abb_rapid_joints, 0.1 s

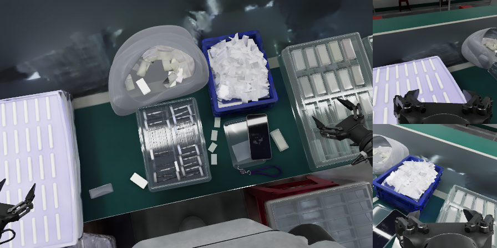R joints 54 -55 -90 121 31 -23 -42, 323 -468 240, 74 19 -64, 39 -90 19, 89. L joints 96 -67 -90 -115 -7 30 71, 300 462 234, 77 -28 -57, -36 -93 -1, 89. Camera 171 -5 1231, 19 -4 -98, -21 -98 0
T_ROB_R: MoveAbsJ [54.1,-54.7,-90.0,121.1,30.6,-23.4,-42.1], vmax, fine, tool0;
T_ROB_R: g_MoveTo 89.4;
T_ROB_L: MoveAbsJ [96.2,-67.4,-89.7,-114.8,-6.6,30.0,71.1], vmax, fine, tool0;
T_ROB_L: g_MoveTo 89.4;

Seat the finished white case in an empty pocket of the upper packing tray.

T_ROB_R: MoveAbsJ [44.4,-47.5,-92.1,122.9,38.4,-22.8,-31.1], vmax, fine, tool0;
